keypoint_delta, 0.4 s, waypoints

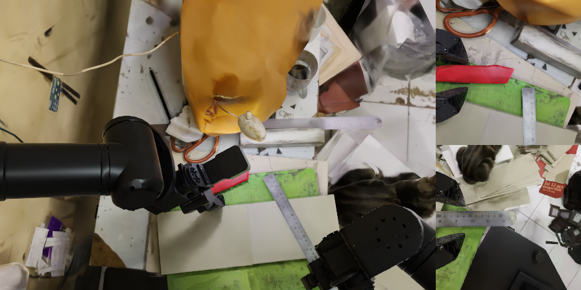R 218 964 -54, 7 99 -14, -89 0 -46, 41. L -6 959 129, 31 94 14, 41 0 -91, 38. Camera 1001, 0 97 23, 100 0 0

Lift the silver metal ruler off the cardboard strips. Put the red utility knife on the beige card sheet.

R501500500464499482537499520 L499500499485500535517500465
